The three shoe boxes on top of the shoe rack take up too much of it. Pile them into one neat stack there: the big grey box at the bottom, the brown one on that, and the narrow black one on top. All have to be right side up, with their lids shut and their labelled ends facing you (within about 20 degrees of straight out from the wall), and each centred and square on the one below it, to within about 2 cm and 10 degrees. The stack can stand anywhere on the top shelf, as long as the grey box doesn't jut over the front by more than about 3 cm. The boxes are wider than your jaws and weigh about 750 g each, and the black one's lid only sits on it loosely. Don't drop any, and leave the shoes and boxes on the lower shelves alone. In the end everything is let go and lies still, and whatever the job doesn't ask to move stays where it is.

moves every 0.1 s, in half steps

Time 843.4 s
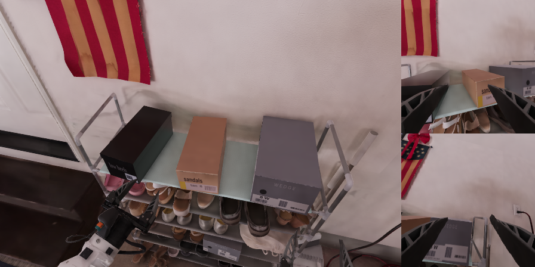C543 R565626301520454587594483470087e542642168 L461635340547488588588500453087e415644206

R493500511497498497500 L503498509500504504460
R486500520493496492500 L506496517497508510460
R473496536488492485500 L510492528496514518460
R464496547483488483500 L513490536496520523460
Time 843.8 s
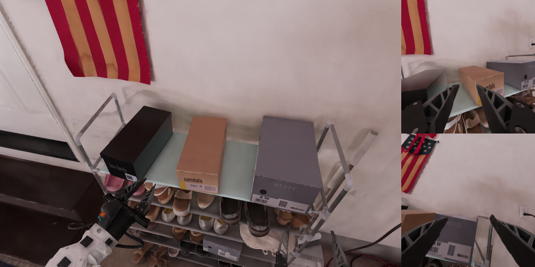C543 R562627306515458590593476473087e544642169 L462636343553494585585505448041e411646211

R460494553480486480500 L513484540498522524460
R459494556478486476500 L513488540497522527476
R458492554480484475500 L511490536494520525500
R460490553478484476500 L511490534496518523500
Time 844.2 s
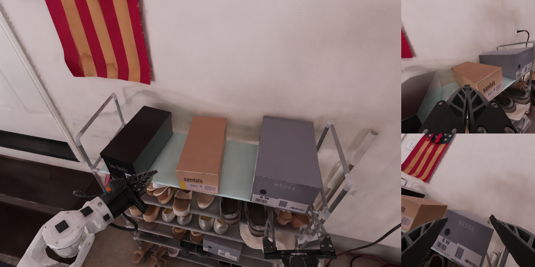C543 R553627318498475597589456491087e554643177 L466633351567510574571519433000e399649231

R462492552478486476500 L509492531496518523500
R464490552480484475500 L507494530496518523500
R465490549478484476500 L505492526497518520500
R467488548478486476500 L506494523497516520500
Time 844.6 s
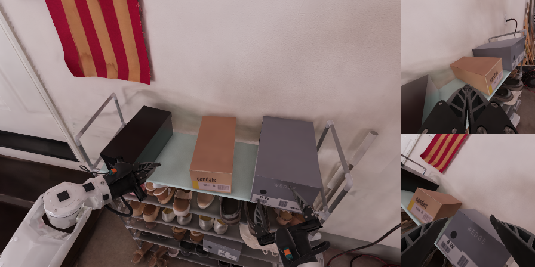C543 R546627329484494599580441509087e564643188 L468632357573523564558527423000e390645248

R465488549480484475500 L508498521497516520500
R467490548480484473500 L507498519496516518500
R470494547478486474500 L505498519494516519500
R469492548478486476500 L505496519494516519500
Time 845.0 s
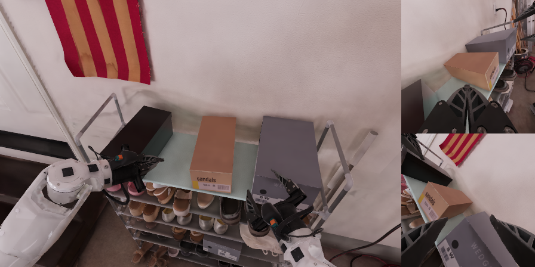C543 R539626339474515595566431529087e573640205 L469631360577536553544532416000e384638262

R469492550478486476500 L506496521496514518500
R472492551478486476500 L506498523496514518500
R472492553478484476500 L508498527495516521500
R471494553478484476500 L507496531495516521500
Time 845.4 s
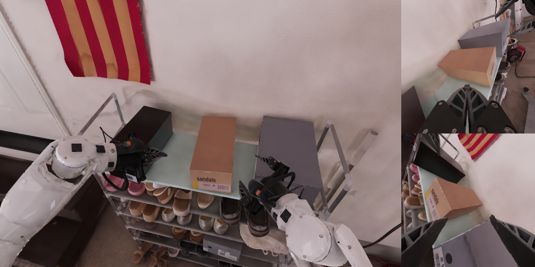C543 R533626349468536588549427548087e579633225 L472631365576549543528535410000e382628276

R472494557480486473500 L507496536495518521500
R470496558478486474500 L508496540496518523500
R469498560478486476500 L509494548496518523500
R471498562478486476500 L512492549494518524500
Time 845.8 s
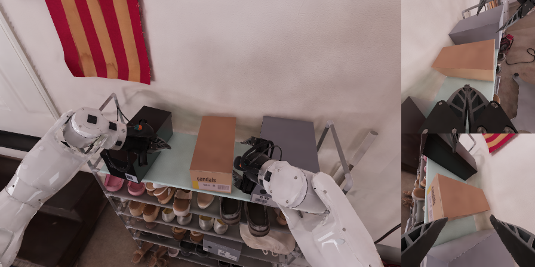C543 R526626360468556576530430564087e578622246 L474630372572563530509534406000e387619292

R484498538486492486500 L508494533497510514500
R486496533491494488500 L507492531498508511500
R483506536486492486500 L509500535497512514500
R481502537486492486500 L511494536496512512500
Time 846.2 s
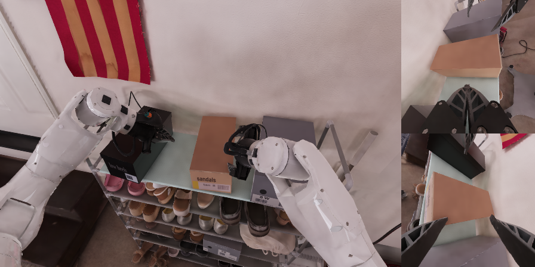C543 R523626367469566569519434572087e574614258 L476629379567571522497533405000e395613302

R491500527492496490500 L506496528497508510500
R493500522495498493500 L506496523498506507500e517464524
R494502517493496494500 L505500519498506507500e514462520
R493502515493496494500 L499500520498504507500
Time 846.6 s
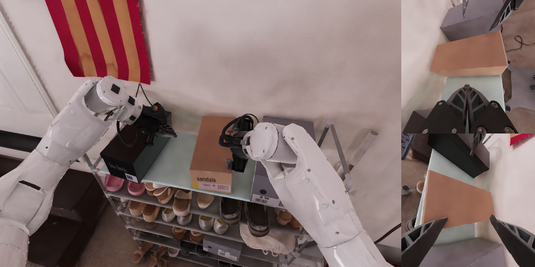C543 R521626372471571564514437576087e570609264 L477629384564575518491531405000e400607307

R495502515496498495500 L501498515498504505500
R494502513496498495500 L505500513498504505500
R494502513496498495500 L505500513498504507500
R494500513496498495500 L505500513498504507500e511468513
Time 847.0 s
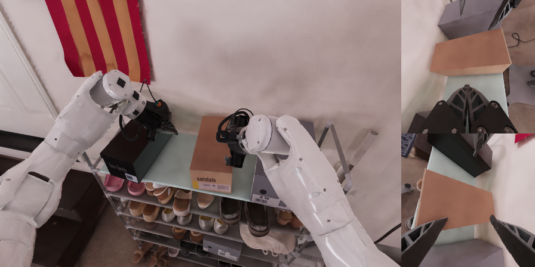C543 R520627374472574562511438578087e567606267 L478629386561578515486529405000e404604310

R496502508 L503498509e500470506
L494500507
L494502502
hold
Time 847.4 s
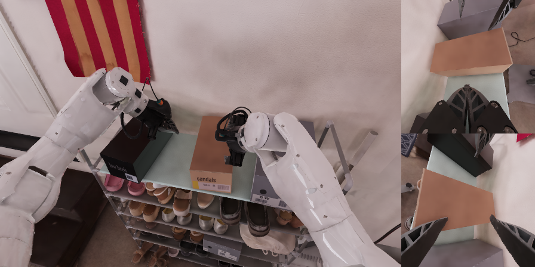C543 R520627375473574561510439579087e566605268 L478629387560578515486529405000e404600311

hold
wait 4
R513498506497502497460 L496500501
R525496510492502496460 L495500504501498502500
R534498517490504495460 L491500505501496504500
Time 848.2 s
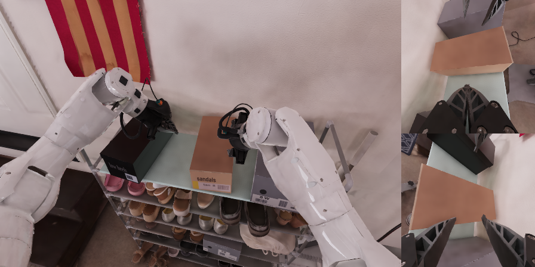C543 R523626376475577559509442581048e565603269 L477629388559579515486529405000e404600311

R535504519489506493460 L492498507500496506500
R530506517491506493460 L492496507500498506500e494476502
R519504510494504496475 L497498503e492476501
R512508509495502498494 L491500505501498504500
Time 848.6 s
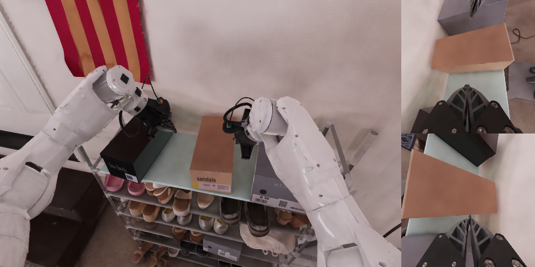C543 R528628379480581555510446584000e562598272 L476629388557581516486529405000e404597311

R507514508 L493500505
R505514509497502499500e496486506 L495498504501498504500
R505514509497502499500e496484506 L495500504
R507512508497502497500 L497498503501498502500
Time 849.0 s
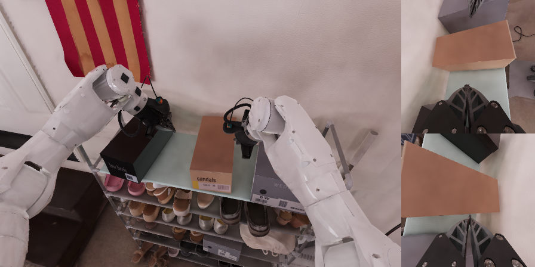C543 R529630381481583553510448585000e561596273 L475629389555582517487529405000e403596311

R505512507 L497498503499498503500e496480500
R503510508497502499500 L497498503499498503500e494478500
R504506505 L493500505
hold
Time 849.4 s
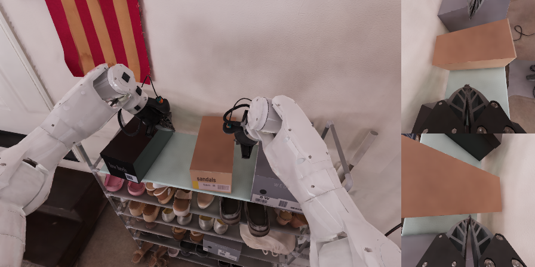C543 R529632382482584552510449585000e559596274 L475629390554583517487528405000e403593311

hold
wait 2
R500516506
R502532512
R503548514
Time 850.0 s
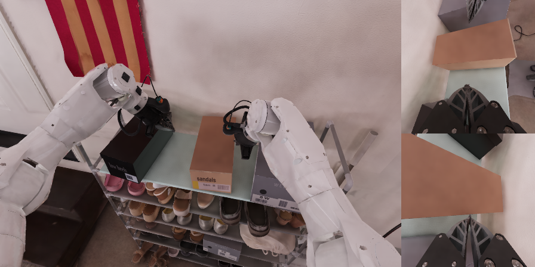C543 R530635384482583553510448585000e558597275 L475629390554583517487528405000e403593311

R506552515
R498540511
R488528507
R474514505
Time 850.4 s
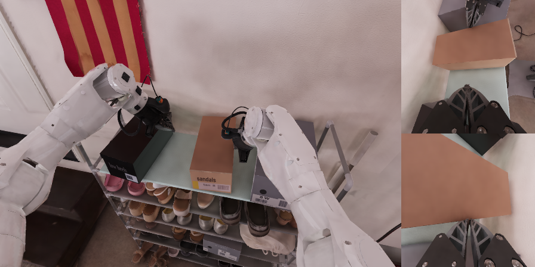C543 R529642386483583552510449585000e554599276 L475629390554583518487528405000e403593311

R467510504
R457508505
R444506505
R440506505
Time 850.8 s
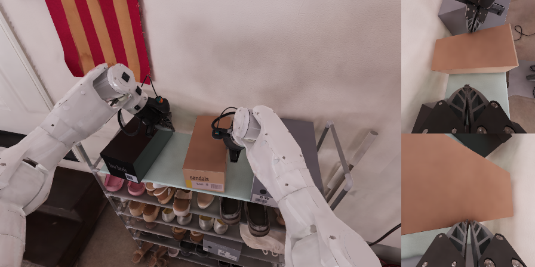C543 R522643388483584552511449585000e550599278 L475629390554583518487528405000e403593311

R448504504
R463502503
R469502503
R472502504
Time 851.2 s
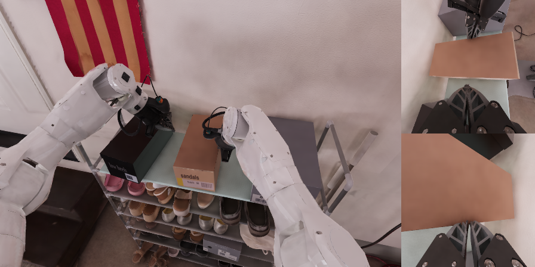C543 R516644389483584552511449585000e546598279 L475629390554583518487528405000e403593311

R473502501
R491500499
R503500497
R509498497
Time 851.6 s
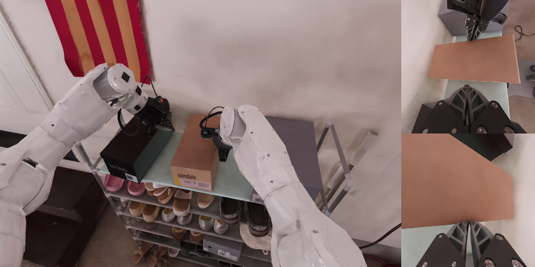C543 R514643389483584552510449585000e545598279 L475629390554583518487528405000e403593311

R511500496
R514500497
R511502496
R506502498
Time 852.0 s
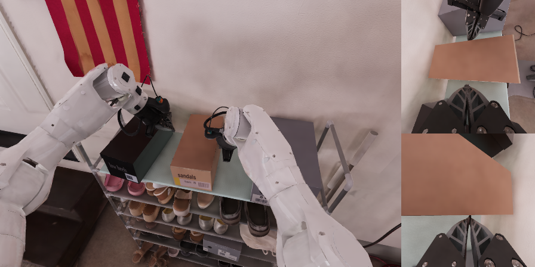C543 R517643388483584552510449585000e547598279 L475629390554583518487528405000e403593311

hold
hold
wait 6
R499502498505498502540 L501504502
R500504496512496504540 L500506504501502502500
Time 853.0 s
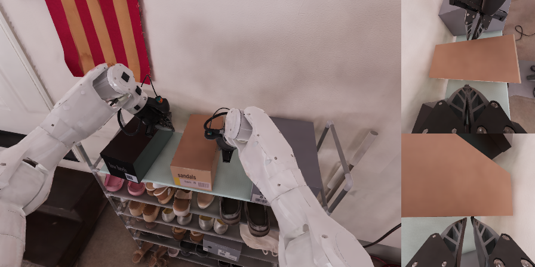C543 R517644388481582554510447584021e549601277 L474629390554583518488529405000e403593312

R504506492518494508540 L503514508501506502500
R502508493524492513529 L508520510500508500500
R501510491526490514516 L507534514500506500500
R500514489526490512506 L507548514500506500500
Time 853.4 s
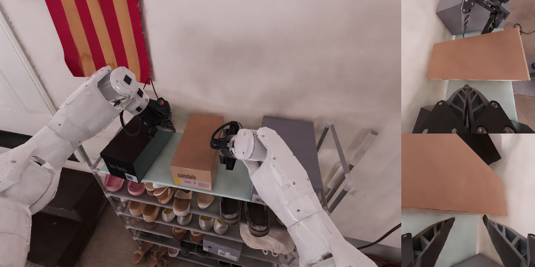C543 R517645387472571565510435575058e559609271 L475632393554582517484529406000e406594313

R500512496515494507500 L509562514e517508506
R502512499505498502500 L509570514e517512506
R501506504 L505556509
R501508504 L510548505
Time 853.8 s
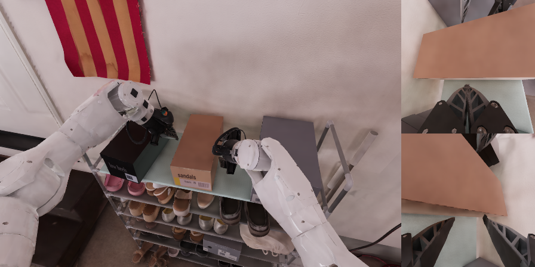C543 R517647387468565569510430571059e561614268 L476644396554582516483529406000e409596314

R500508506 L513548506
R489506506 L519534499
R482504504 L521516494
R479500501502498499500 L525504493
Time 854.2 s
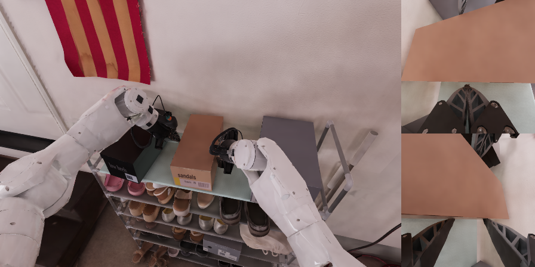C543 R514648388468565569510430571059e559614269 L479650396554582516483529406000e412599314

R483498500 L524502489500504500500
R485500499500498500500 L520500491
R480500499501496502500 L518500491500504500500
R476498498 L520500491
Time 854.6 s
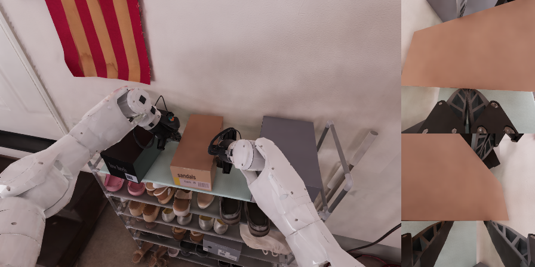C543 R514648388468565569510430570059e559614269 L481650396554583516483529406000e412599314

R473498497 L524498489499506498500
R473490497 L524492489499506498500
R473484497503494501500 L524486489501506497500
R473472495503494501500 L523476487501506497500
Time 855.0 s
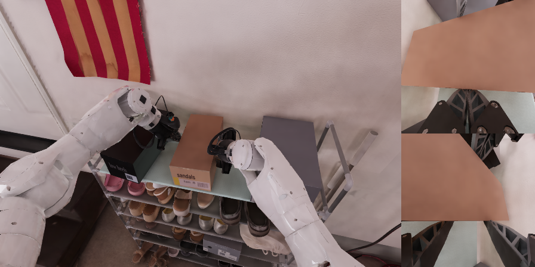C543 R513648388468565569511430571059e559614269 L480650396553583516482529406000e412598314

R474462493503494503500 L524466485500506496500
R474450488505494502500 L524452478502506495500
R475444484504494500500 L524446472502506495500
R478458491504496500500 L527460480500506496500
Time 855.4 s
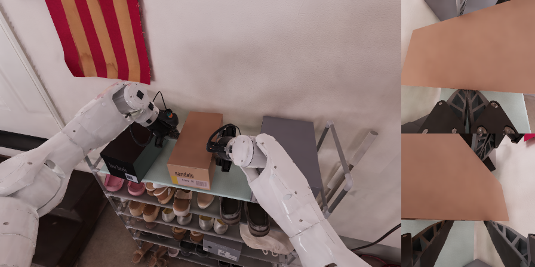C543 R512641385468565569510430571059e561613269 L479644393553583516483529406000e409597313

R480476497503496503500 L529476487500506494500
R478486499503494503500 L527486488500506494500
R478486499503494503500 L527488488500506496500
R478486499503496501500 L527488488500506496500
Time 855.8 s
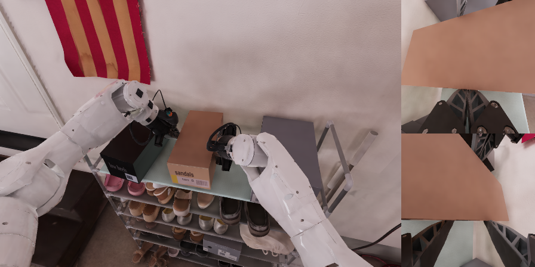C543 R513641385468565569510430571059e561612268 L480643393553583516483529406000e409596313

R478486499 L527488488500506496500
R478486499503494503500 L526488488500506496500
R476486498505494502500 L526488490500506496500
R477486500503496501500 L526488490500506496500
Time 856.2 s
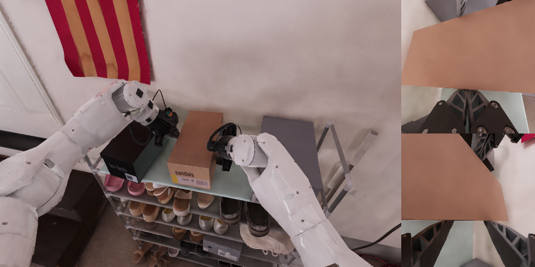C543 R513641385468565569510430571059e561613268 L480643393553583516483529406000e409596313

R478486499 L526488488500506496500
R478486499503494501500 L527488488500506496500
R478486499504494500500 L527488488500506496500
R478486499504494500500 L526488488500506496500
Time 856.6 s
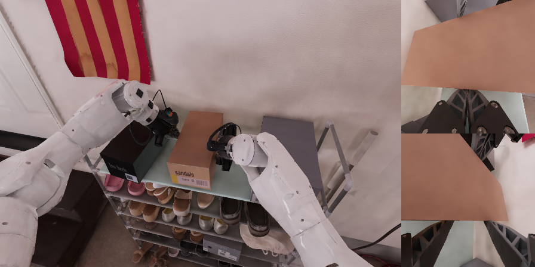C543 R513641385468565569510430571059e561612268 L480643393553583516483529406000e409596313

R477486500505494502500 L526488490500506496500
R477486500503496503500 L526488490500506496500
R476486498 L526488488500506496500
R478486498503494501500 L526488488500508496500
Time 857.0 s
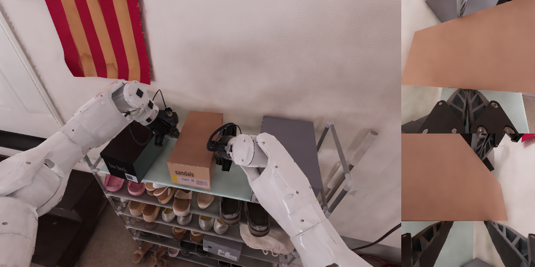C543 R513641385468565569511430571059e561613268 L480643393553583516483529406000e409596313

R478484498503494501500 L526488488500508496500
R477484500503494501500 L526488490500506496500
R478486499504496500500 L526488490500506496500
R478486499505496502500 L526488490500506496500
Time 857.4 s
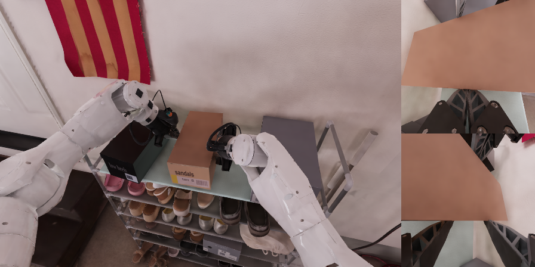C543 R513641385468565569510430570060e561612268 L479643393553583516482529406000e409596313

R478486499503494503500 L528488490500506496500
R478486499503494501500 L528488490500506496500
R478486499 L528488490500506496500
R478486499 L528488490500506496500
R478486499 L528488490500506496500
R482470496 L532470484502506495500
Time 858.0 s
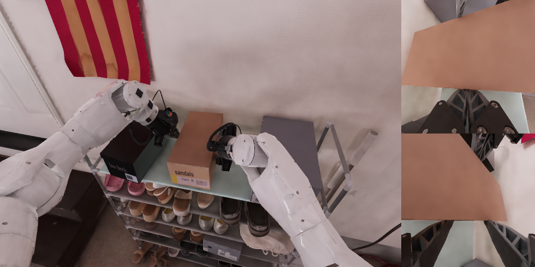C543 R513640385468565569510430571060e562612268 L480643393553583516482529406000e409596313

R486454490 L535454479502506495500
R498430488 L547430476504508492500
R510418486503496501500 L558418477505508492500
R524404485 L572404476508508493500
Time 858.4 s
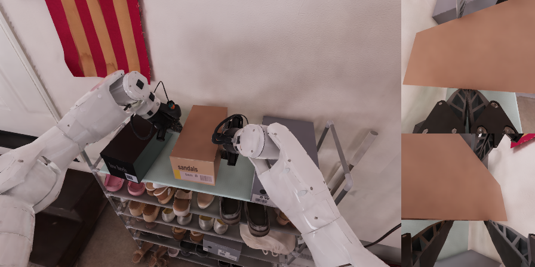C543 R517629382468565568510430571060e565608268 L484632391554582517483531406000e409593314

R533398486504498500500 L580398473508508493500
R540398487 L586396473510510492500
R540400487504498500500 L585400475510510492500
R551408488 L595410474512510491500
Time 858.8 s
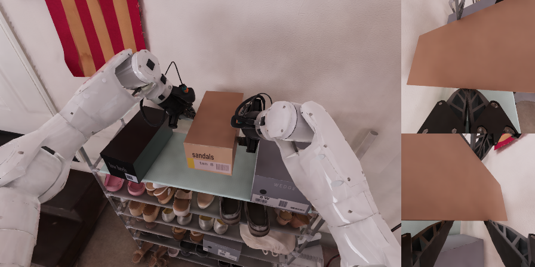C543 R530612380469565569511430571060e571600266 L497614388557579521482537409000e414587316

R557416488504498500500 L602416471511508490500
R557440488 L600438470511510490500
R551454488503498501500 L593454470512510491500
R545464488 L587464470510508492500
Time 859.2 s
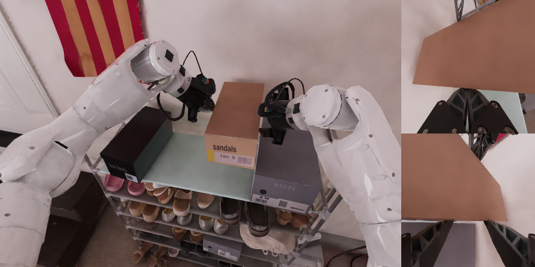C543 R544602377470565570512430571060e576595262 L512605386561575526483544412000e421584317

R548470491504498499500 L591470471510510492500
R552478490 L593476470510510492500
R550484490503498501500 L593482468510510492500
R548490491 L591490469510510492500
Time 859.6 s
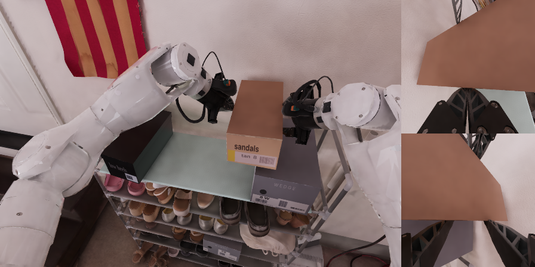C543 R559600375472565570512430570060e580593259 L526603384564571530483551415000e428585318

R548496491503498501500 L593496468510510492500
R548498491 L591498469508510493500
R546500492503498501500 L588500468507510491500
R546504492 L591504469509510490500
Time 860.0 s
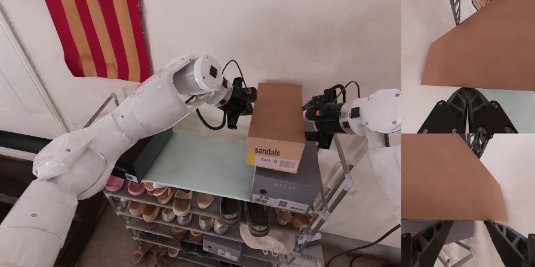C543 R572602373473565571512429570060e582593256 L540605383567566533484557419000e436587318

R542506493 L586506468508510493500
R516500498 L559498470504508494500
R506502500503498501500 L549500471504508494500
R506506500 L552506473504508494500
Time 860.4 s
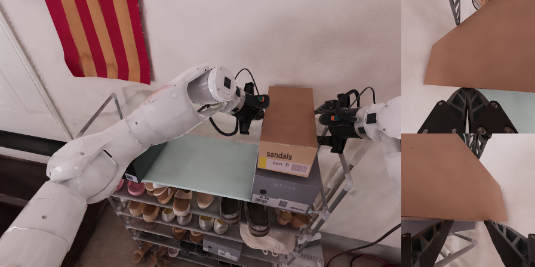C543 R580604371474565571513429570060e584593254 L548608382569564535485560421000e441589318

R513508500 L557506469505510496500
R505504502 L549502471503510497500
R499500503 L543500473502508495500
R491502503e503492497 L535500474502508495500
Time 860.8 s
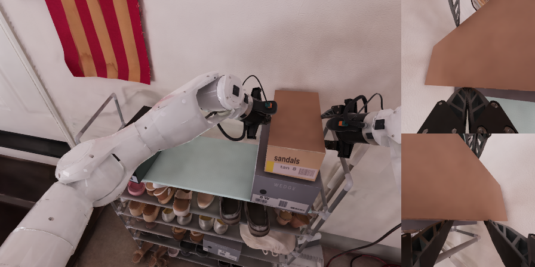C543 R585607371474565571513429570060e584594253 L553611381569562536485561422000e444591317

R486504503501496502500e503494497 L528502473501508497500
R486504503 L526502473501508497500
R484502504 L526502473501508497500
R484504504 L526504473501508497500
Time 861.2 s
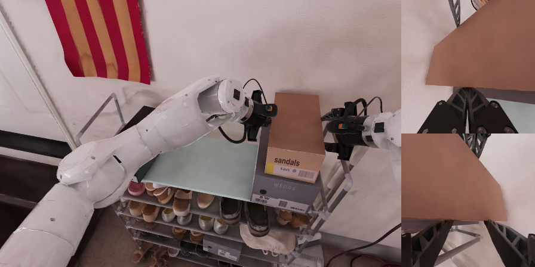C543 R586609370474566571514430570060e585594252 L554612381570562536485562423000e444592317

R484502504 L525502474499508498500
R482502502 L524502472499508498500
R482502502 L524502472499508498500
R482502502 L524502472499508498500
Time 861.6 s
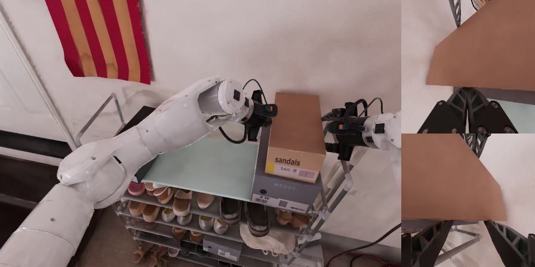C543 R586609370474565572514429569060e585594252 L554612381570562536486562423000e444592317

R482500502 L522502473500508500500
R482500502 L522502473500508500500
R482502502 L522502473500508500500
R482502502 L522502473497508499500
R482500502 L522502473497508499500
R482500502 L522502473500508500500
R482502502 L522500473500508500500
R482502502 L522500473499508498500
R482500502 L522500473499508498500
R482500502 L522500473499508498500
R489502500500498500500 L517502477498508501500
R496502500 L510504481498506501500
R504502499497500499500 L506506487
R509502497 L501506491500504500500
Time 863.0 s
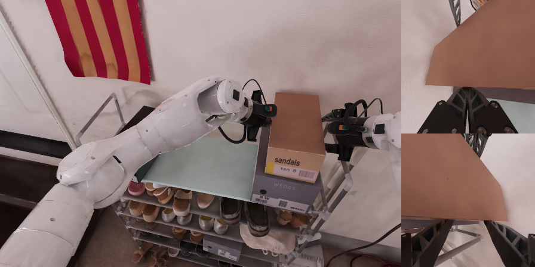C543 R586610370474566571514430570060e585594252 L554612381570562536485562423000e444592317

R514498497 L494506496
R519498495 L490506497498500501500
R517488489 L484496497
R513476484 L486486492
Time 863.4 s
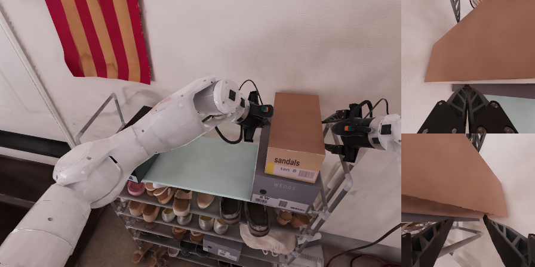C543 R588610369474566570513430570060e585593251 L551613381570563535484561422000e442593317

R501456478 L487462483
R492444473 L489442476
R486430469 L490428472
R486426467 L486424469
